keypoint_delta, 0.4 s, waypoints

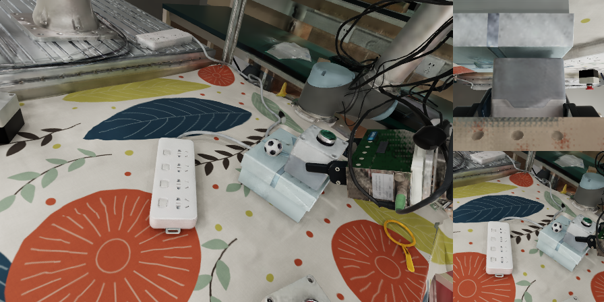R 215 246 341, -68 50 54, -62 1 -79, 70. Camera 368, 13 61 78, 98 -21 0

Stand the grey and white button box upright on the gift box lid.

R500507500475499469525499533
